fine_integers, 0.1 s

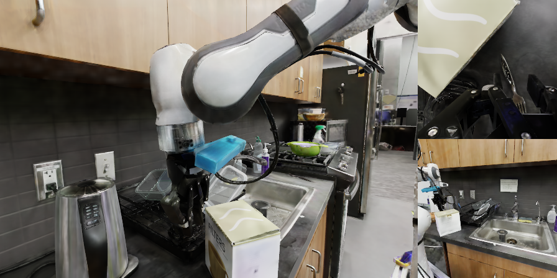R 367 299 171, -1 -11 -99, -31 95 -10, 36. Camera 51 539 401, 73 -67 -12, -68 -74 -2
36740,29859,17147,4862,-30716,1677,3643

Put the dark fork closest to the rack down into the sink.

40961,33444,10343,9209,-29492,2152,3600
